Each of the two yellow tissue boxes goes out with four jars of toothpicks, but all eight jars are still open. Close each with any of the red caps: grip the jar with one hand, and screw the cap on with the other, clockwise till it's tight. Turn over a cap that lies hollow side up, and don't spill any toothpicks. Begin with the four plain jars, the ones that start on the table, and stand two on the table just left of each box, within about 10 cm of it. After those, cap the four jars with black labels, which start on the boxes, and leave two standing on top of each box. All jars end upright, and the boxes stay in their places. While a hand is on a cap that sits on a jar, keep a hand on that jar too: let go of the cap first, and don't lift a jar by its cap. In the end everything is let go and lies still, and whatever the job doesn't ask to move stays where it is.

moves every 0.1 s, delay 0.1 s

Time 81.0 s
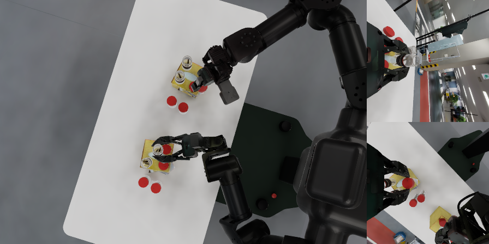C586 R523802305483598486414479454042e611730351 L475798242403524489494520598038e567782169

R499483474495495507500e508504501 L515495496491505503490e515505490
R500480468494494509500 L519497495491506502490
R500487480496497506500 L512497497494505501490
R501488480496496505500 L512496498493505502490
R500484473494495507500 L516495497491506503490e514503489
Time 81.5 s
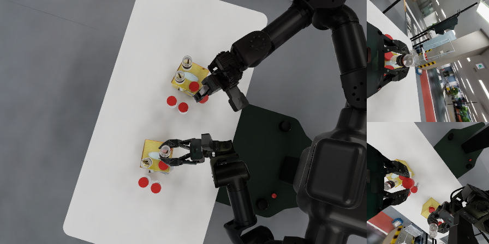C586 R523794293474594477421465450042e614730352 L482796240402519495501533594038e570782163

R500481469493494509500 L519495496490507503490e517504487
R500490467492493511500 L522503495488508503490
R501498465491491512500 L521507497485510504490
R503509467491491511500 L522517500484511504490
R502516470491492511500 L520520502485510504490e507498485
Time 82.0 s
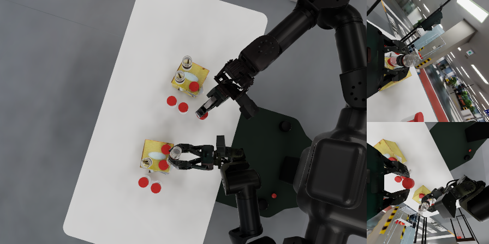C586 R522788275460582459437443448042e618731352 L491797239401512506511554583038e573782154

R504520470491491511500 L520523502484510504490e508499487
R503521471491491511500 L521526501484510504490
R503520474492493510500e504520494 L518524501485510504490
R503517477493494508500e503519493 L515519502488508503490
R501512481494495507500 L512514501490506503490
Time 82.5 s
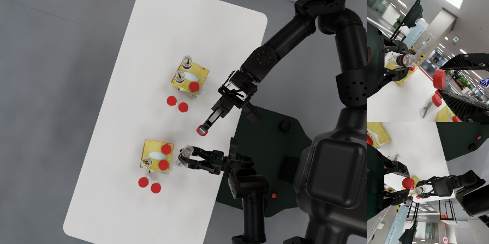C586 R522797260452564440459423450042e621738350 L501808239403508521520575563038e574780148

R499507492497498504500 L506508501494504502490
R500507493498498502500 L504505502496503501490
R499507491498498502500 L505503502496502501490
R499508490498498502500 L506504502496502501490
R500507492498498502500 L505502503497502501490
